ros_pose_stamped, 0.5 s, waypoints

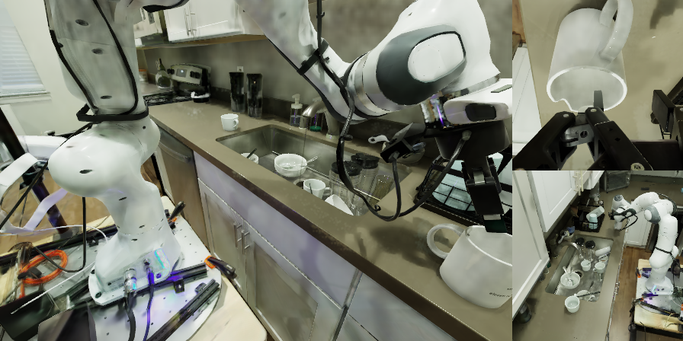R 431 -537 118, 9 -51 -85, 98 18 0, 50. Camera -21 -494 348, 54 68 -49, 78 -63 -1
pose: {position: {x: 0.4313, y: -0.5369, z: 0.1179}, orientation: {x: 0.616, y: 0.740, z: -0.174, w: 0.208}}
gripper: {position: 0.0496}

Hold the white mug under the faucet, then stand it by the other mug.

pose: {position: {x: 0.4330, y: -0.5512, z: 0.0843}, orientation: {x: 0.615, y: 0.738, z: -0.176, w: 0.212}}
gripper: {position: 0.0435}
